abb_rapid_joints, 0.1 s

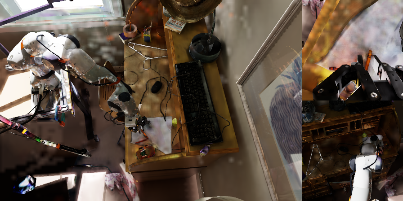R joints -36 53 -10 -89 2 160 25, 538 -554 28, 11 -31 -94, 93 38 -2, 22. Camera 497 -978 1320, 12 43 -90, 96 -28 -1
MoveAbsJ [-35.7,53.5,-10.3,-88.5,2.0,159.9,24.8], vmax, fine, tool0;
g_MoveTo 21.7;

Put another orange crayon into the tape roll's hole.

MoveAbsJ [-36.2,56.0,-9.7,-85.7,2.6,160.3,25.2], vmax, fine, tool0;
g_MoveTo 21.8;
